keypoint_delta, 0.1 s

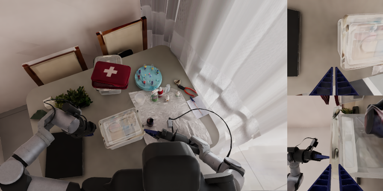R 14 1203 317, -92 -12 37, -12 99 1, 15. L -269 1131 276, 20 98 7, 92 -21 33, 7. Camera 1320, 0 91 40, 100 0 0

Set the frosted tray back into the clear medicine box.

R501505500499508500501499501 L500500500496501498505499501
